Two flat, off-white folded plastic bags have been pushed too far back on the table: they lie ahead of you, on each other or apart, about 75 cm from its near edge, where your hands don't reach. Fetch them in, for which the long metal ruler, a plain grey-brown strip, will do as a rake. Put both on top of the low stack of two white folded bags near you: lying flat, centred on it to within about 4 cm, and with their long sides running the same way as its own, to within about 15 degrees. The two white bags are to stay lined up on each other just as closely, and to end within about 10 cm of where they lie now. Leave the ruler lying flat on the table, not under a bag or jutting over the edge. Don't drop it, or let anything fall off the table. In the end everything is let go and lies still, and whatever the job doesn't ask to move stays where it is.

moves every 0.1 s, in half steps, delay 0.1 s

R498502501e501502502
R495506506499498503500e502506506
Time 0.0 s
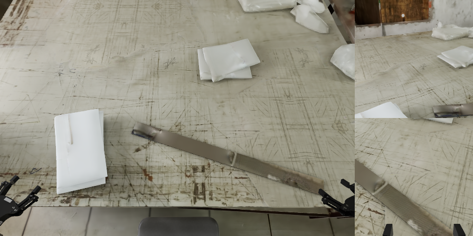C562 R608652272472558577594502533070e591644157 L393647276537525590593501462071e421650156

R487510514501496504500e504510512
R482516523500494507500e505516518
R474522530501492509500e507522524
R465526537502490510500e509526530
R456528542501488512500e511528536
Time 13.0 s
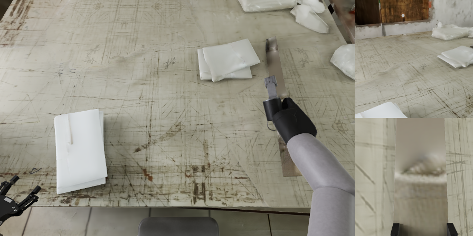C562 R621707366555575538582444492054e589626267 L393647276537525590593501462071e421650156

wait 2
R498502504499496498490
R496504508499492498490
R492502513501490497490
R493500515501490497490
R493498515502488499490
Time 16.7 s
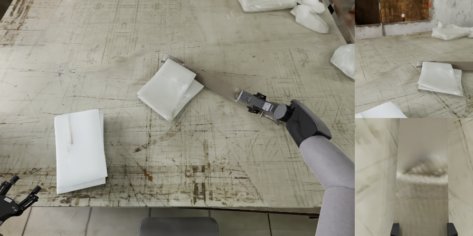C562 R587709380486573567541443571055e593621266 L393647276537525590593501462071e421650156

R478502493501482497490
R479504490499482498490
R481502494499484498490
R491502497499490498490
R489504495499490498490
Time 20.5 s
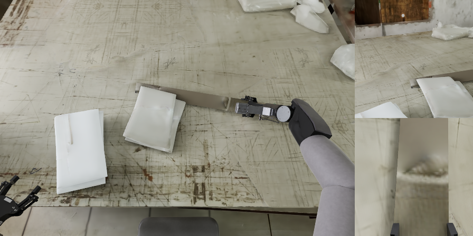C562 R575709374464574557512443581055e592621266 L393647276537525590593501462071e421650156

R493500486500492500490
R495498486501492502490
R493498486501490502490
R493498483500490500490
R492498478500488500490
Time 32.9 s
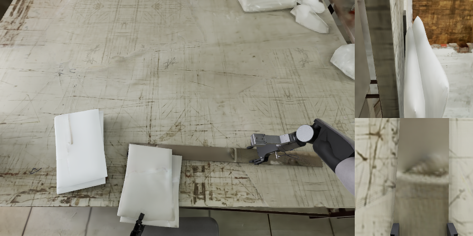C562 R578718316451587502503500600056e611613251 L467714259538500593500400500058e431647150

R500500500500500500514 L500500500500500500460
L500500500500500500460
L500500500500500500460
L500500500500500500460
hold
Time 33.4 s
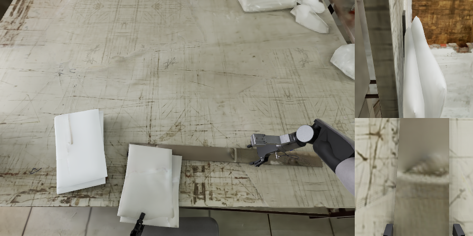C562 R578718316451587502503500600069e611613250 L467714259538500593500400500042e431647150

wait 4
R497474499499500503500 L499482498
R496448501 L499462498
R473424497501502516500 L493444500
R449410489503500529500 L486438505
R438406484502500535500 L478432510
R438406484502500535500 L472430512
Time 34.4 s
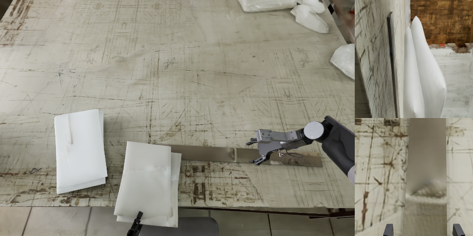C562 R570700314438578501502501600069e615609244 L465702260538501593500400501042e428640146

R438406484501500536500 L462432519
R438408484501500536500 L457438522
R438410484502500535500 L452440526
R437408483502500535500 L452440526
R439408482501500536500 L452440526
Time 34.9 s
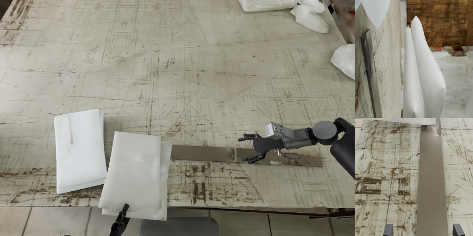C562 R554678309417556501502500600069e619607238 L454687265538501593499400501042e423631144

R439408482501500536500 L455440526
R439408482501500536500 L455440526
R438408480501498536500 L455438526
R465446488500498522500 L474462515e502490496
R489484495500500507500 L493484505e511500495
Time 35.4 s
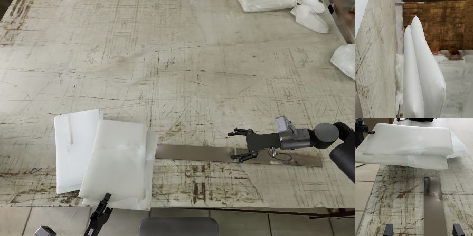C562 R541658306405532501501500600069e621607234 L444675271538501593500400501042e418626144

R499496498 L498496501
R499496498 L498494501
R497496499 L499494503
R497496499 L499494503
L501496502
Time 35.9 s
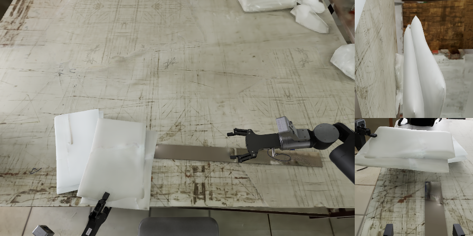C562 R540657305405530501501500600069e621607233 L444674271538501593500400501042e419627143

hold
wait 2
L474512515499494503490e499516506
L411538554493482507490e498552521
L335558595487466509490e497590541
L294546613490456507490e495608559
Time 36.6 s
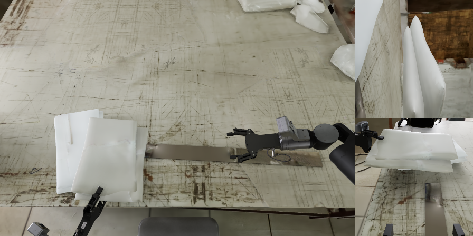C562 R540657305405530501501500600069e621607233 L427682281526508596503400507042e419634147

L303522602494458502490e494598565
L361504567499472498490e495566549
L437496529502488499490e497530524
L486502507
L498504501
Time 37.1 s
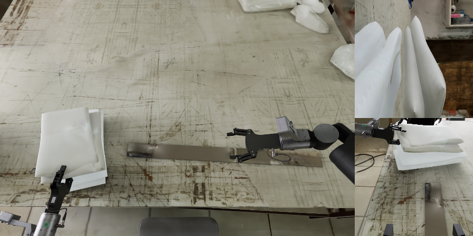C562 R540657305405530501501500600069e621607233 L399684295506510599501400510042e418649156

L497504499
L497504499
L497504499
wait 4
L499496503495500496529
L499492506492500491529
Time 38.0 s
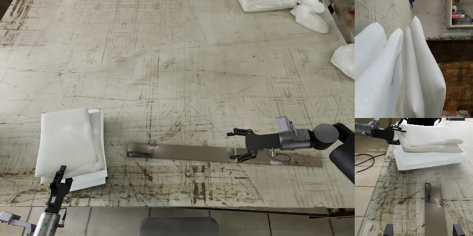C562 R540657305405530501501500600069e621607233 L399685295505512599499401512046e417649157

L500490510482500491524
L498502508468500493506
L498502508469502494500
L498506508473502497500
L497508507482500498500e497516517
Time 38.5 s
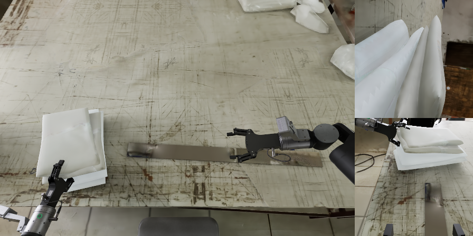C562 R540657305405530501501500600069e621607233 L398685297507532595491406532070e413647158

L499504506481500496500e504524519
L498506504477500494500
L497500507483500497500
L498498501493500500500e515522511
L501500494e537528504
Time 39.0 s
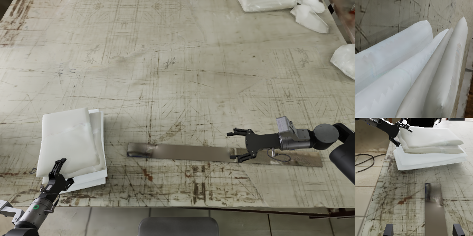C562 R540657305405530501501500600069e621607233 L399688298509548587489414549070e411650162

L500498493
L500500490
L501502487e529514497
L500504490e534520501
L498500494
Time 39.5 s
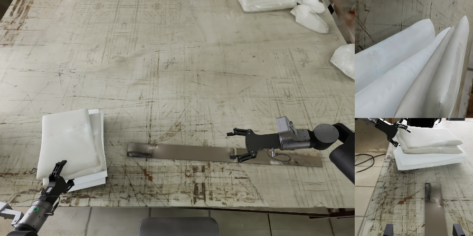C562 R540657305405530501501500600069e621607233 L399688296509548587488414549070e417654162

L500498493
L501500487
L501502487e530514498
L501502487e536518502
L498498494
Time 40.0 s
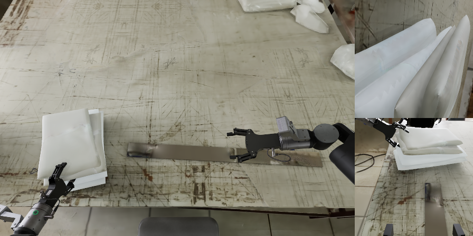C562 R540657305405530501501500600069e621607233 L400688294509548587488413549070e422656161

hold
hold
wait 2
L502502489
L505502479
L506502474
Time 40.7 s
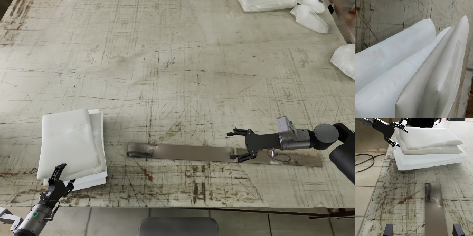C562 R540657305405530501501500600069e621607233 L400688292509548587488413549070e425657160

L503502473e531498486
L503498473e534498486
L503496473
L490474468506500508500
L477454463512502514500
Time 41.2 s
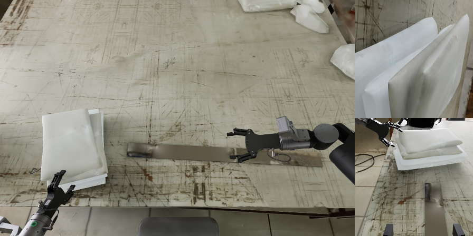C562 R540657305405530501501500600069e621607233 L401685285508546588491412546070e431654156

L465442456515502519500
L461438451516502520500
L473466468508502512500e506468474
L488494486e494480487
L498502497
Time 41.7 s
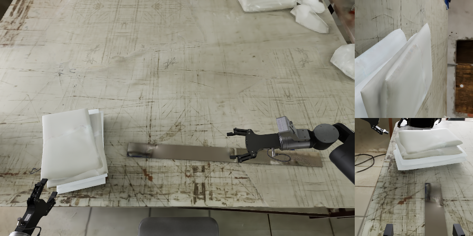C562 R540657305405530501501500600069e621607233 L394673278506537593502407537070e435648150

L499502498
hold
hold
hold
hold
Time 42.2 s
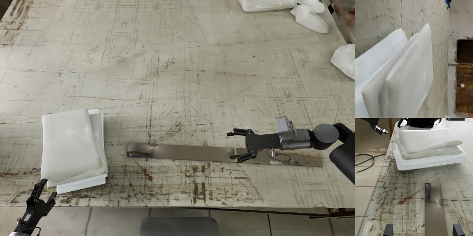C562 R540657305405530501501500600069e621607233 L394674278506538592502407537070e435647149

hold
hold
hold
hold
hold
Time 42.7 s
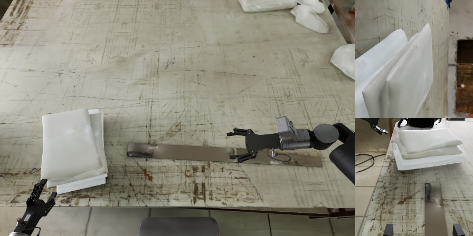C562 R540657305405530501501500600069e621607233 L394674278506538592502407538070e435647149

hold
hold
hold
hold
hold
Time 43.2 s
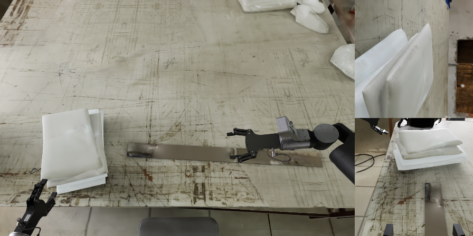C562 R540657305405530501501500600069e621607233 L394674278506538592502407538070e435647149

done
